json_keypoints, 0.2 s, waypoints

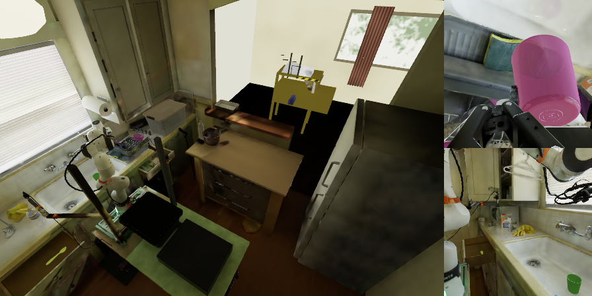R 542 -327 410, 25 -14 -96, 87 47 16, 64. Camera -1320 489 1755, 39 -66 -64, -86 -51 0
{"arm": {"points": [512.4, -309.6, 525.1, 505.7, -346.3, 403.5, 579.0, -306.8, 416.7]}}

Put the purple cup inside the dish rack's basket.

{"arm": {"points": [485.4, -383.5, 568.4, 519.5, -423.5, 458.4, 552.5, -396.2, 467.4]}}
